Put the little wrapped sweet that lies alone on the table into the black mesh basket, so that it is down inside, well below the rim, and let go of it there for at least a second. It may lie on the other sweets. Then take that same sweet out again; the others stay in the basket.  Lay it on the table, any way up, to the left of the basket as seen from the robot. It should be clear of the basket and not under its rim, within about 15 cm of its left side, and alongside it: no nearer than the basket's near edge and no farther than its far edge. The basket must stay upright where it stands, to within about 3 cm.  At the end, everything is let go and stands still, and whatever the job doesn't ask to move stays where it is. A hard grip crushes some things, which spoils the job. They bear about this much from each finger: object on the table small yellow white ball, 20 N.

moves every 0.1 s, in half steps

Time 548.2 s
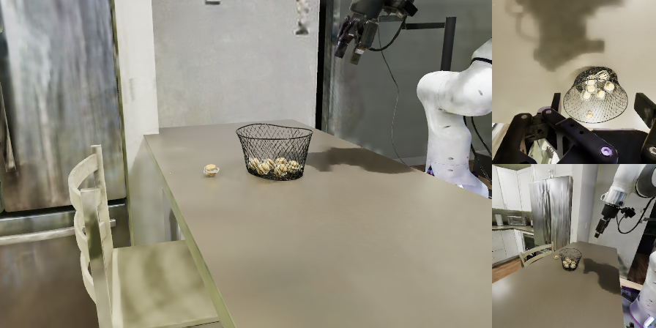C516 R561517534469595508519515403088e694474566

R476510496500492496460
R450518489501484492460
R424526484500478489460
R404530480500478489469
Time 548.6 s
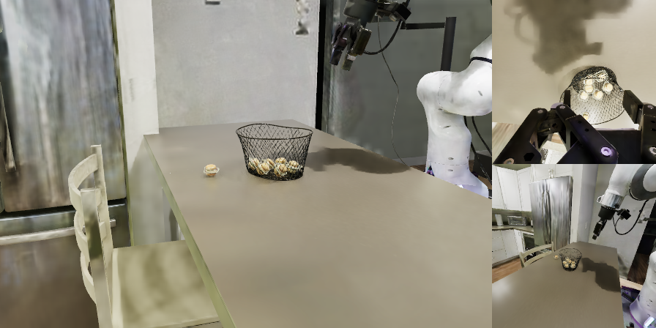C516 R556520533470595507525515404061e690471566

R396528478500478489479
R392528477500478489488
R392524477502478490500
R392524477502478490500
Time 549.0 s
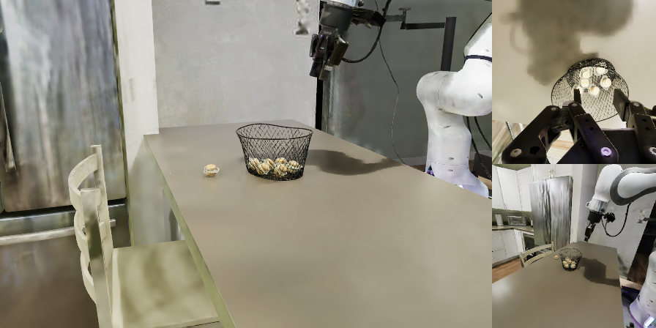C516 R543526530475597504534513407045e675462563

R392522477502478490500
R391522479502478490500
R390524478502480490500
R390524478502480490500
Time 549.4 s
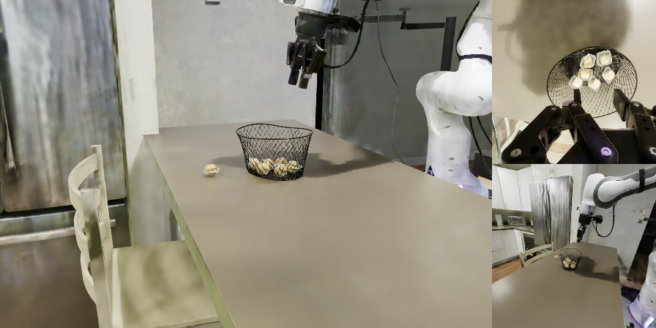C516 R530530527479598503544512411045e659457560

R389524475500480491500
R389524475500478491500
R389526473498478490500
R390526472498478490500
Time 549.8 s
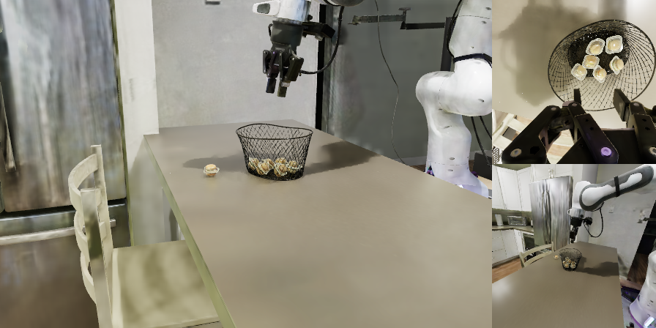C516 R516535525483599503552511416045e642456555

R390526472498480490500
R392530472498480490500
R394532473498480490500
R396534472499480488500
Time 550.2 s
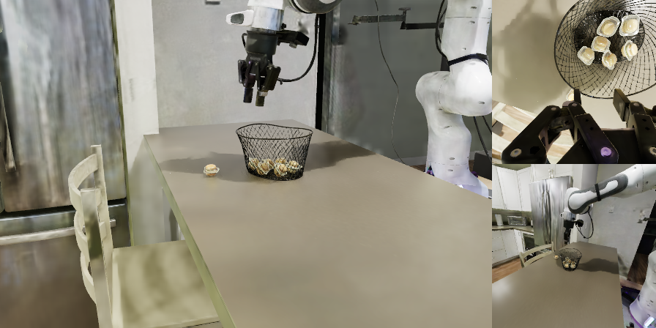C516 R502541522487599502560509421045e626458551

R400538474499480488500
R404542475499480488500
R407546479499480488500
R412552481499480487500
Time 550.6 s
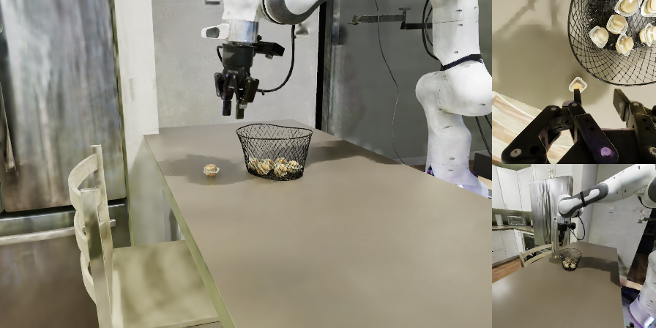C516 R490549518491600501568507427045e611463546

R418558484499480487500
R425558487499480488500
R441544490498484490500
R458540490497486492500
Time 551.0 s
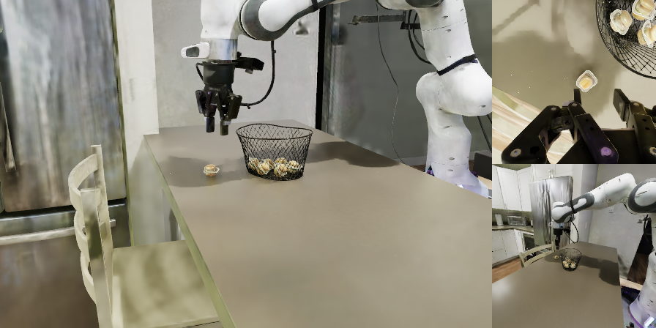C516 R480558517495600502574505433045e599470543

R471532492497488492500
R480528491497490492500
R485524494496490494500
R488520493496492494500
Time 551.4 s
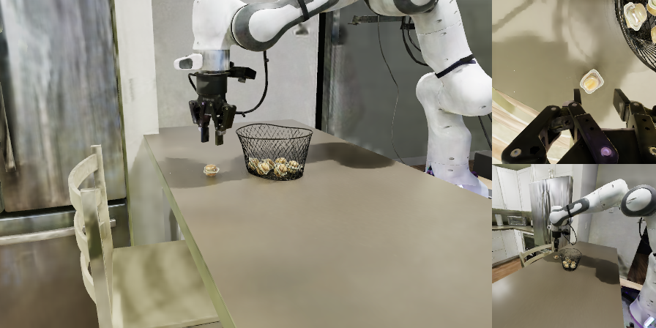C516 R478564516498600502577503436045e595474541

R490516493495492496500
R490514493495494496500
R490512493495494496500
R490512493495494496500
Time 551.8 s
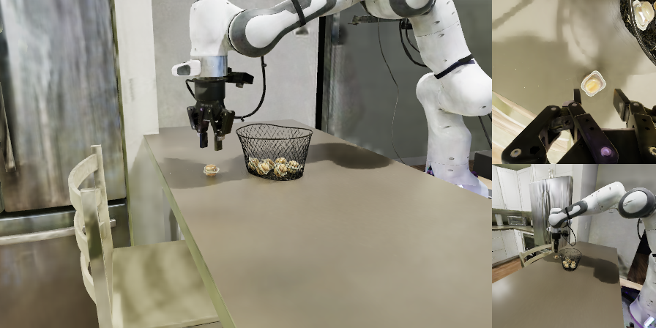C516 R477567516499600502578502438045e593475541

R490510493495494496500
R492506494495496498500
R493500495495496498500
R493496495
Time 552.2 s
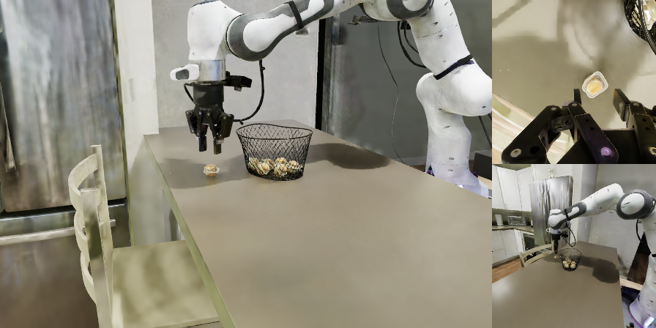C516 R476569516500600502579502439045e591476541

R493492495
R494492493
R496494494
R497496497
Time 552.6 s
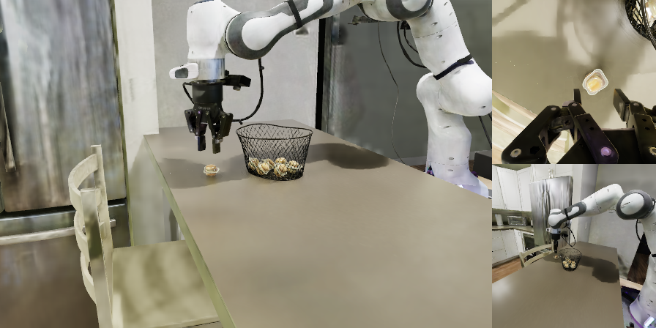C516 R476569516500600501580501440045e591477541

hold
hold
hold
hold
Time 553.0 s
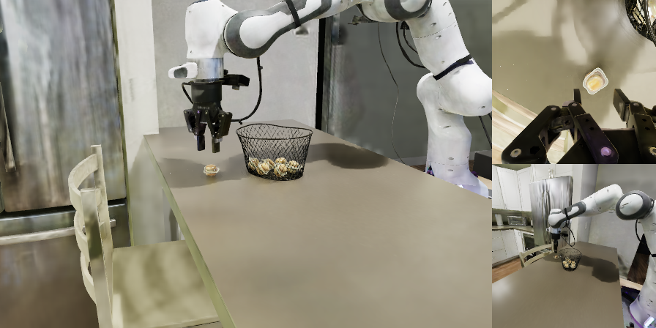C516 R476569516500600500580500440045e590477541

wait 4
R504518502
R505532502
R505540504
R503544503
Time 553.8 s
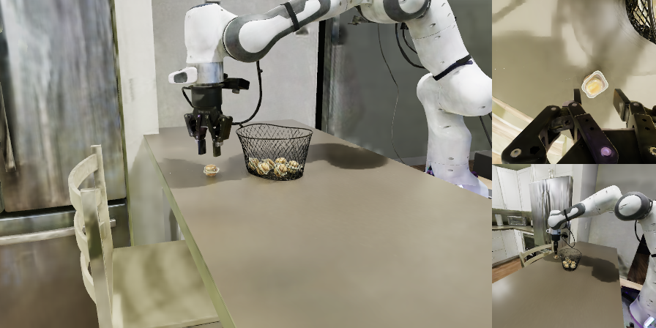C516 R476572516502600500580498440045e590478541

R501540503
R501534503
R501528503
R501522503
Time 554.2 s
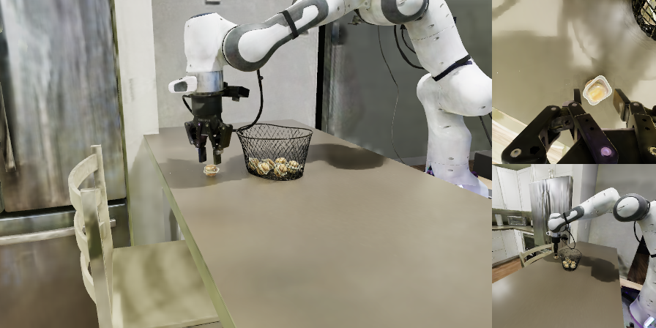C516 R476576516503600501580498440045e589479541

R501522503
R502522501
R502524501
R502518501
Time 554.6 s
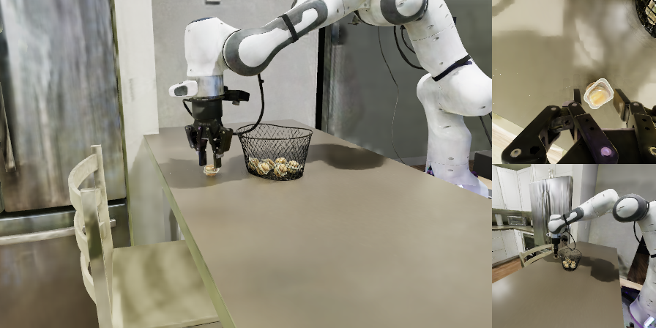C516 R476579516503600501580498440045e588480541

R500514500
R500508500
R500506500
R500504500
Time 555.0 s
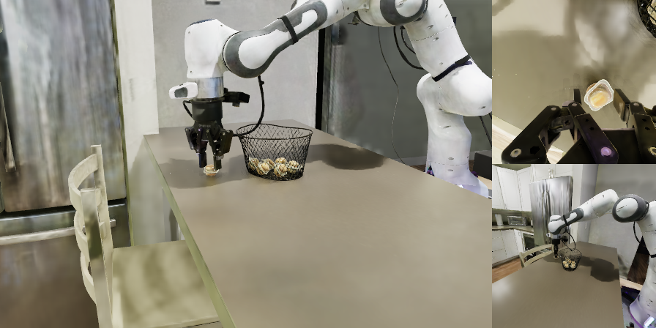C516 R476580516502600501580498440045e588480541

R500504500
R504504502
R506502501
R506498501
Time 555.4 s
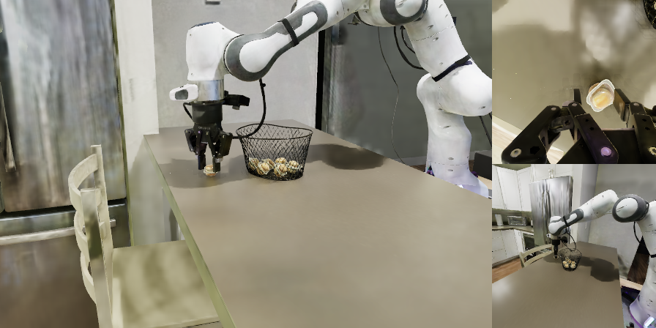C516 R476581516501600500580500440045e588480541

R506494501
R505490502
R504492502
R504496502
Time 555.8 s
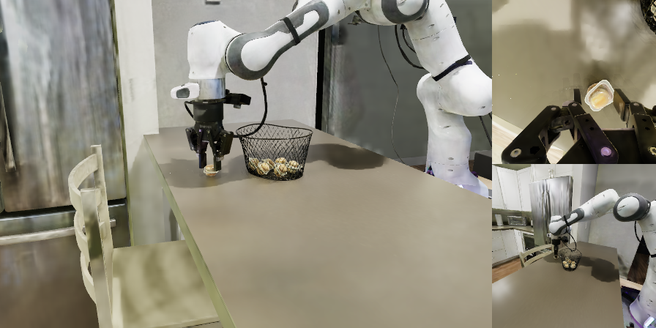C516 R476580516500600500580500440045e589479541

hold
hold
hold
hold
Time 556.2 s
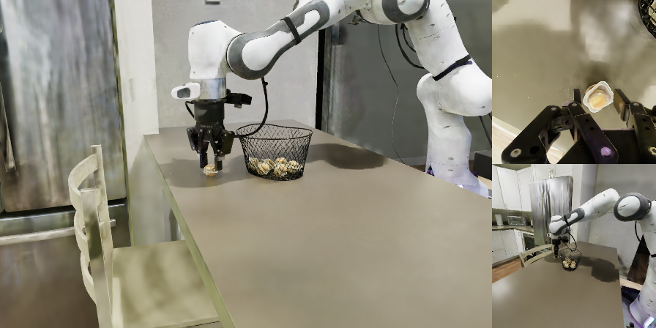C516 R477580516501600500580500440045e589479541

hold
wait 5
R496500498502502501475
R496500498502502501475
R496500498502502501478
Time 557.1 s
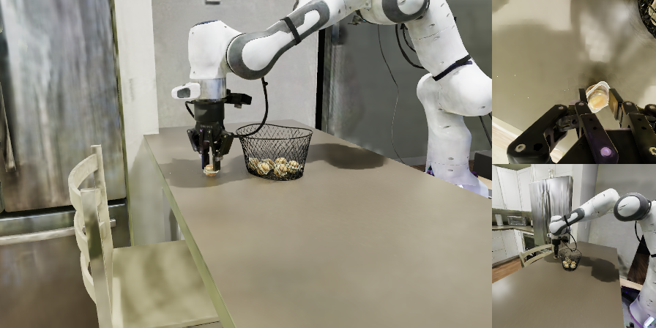C516 R477580516501600500580500440028e589479541

R496500498502502501487
hold
hold
hold
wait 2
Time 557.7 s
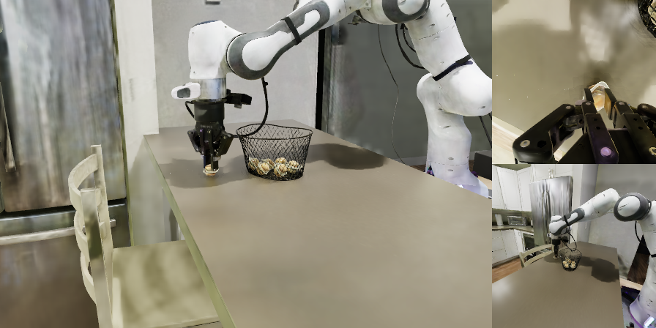C516 R477580516500600500580500440019e589479541

hold
R497500503
R498500505
R498486505503488499500
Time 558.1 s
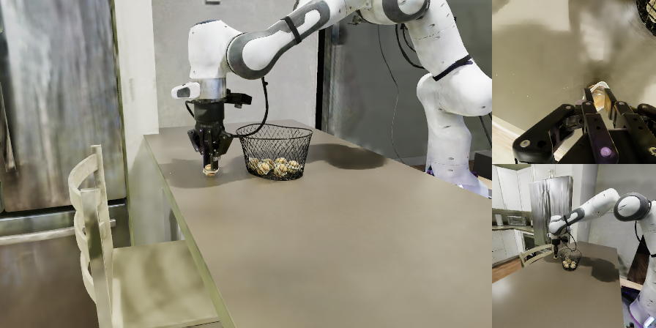C516 R477580516500600500579500439019e589479541

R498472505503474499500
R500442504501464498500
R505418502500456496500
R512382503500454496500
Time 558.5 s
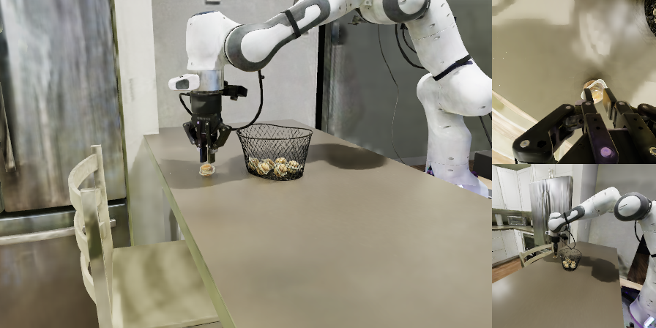C516 R475573515499600501587501451020e590478541

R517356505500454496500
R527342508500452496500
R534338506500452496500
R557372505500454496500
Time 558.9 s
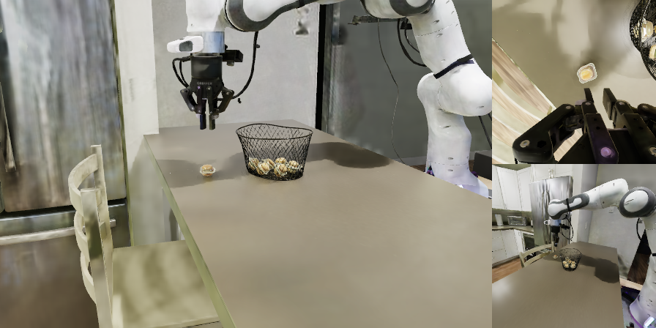C516 R476551515499600501595502469020e594474543

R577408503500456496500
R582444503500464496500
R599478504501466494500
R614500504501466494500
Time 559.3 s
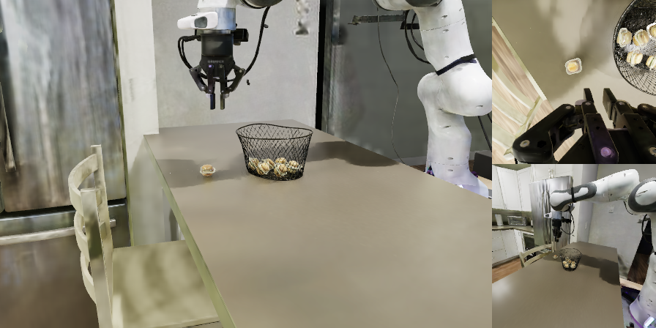C516 R484541513499600500599501484020e601469544

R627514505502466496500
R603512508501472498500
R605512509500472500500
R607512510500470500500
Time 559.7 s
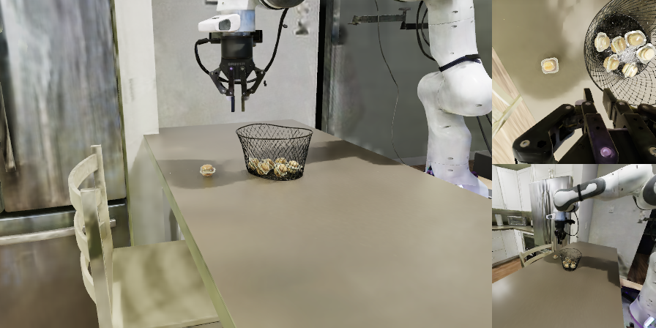C516 R496543513501600501600499495020e610464546

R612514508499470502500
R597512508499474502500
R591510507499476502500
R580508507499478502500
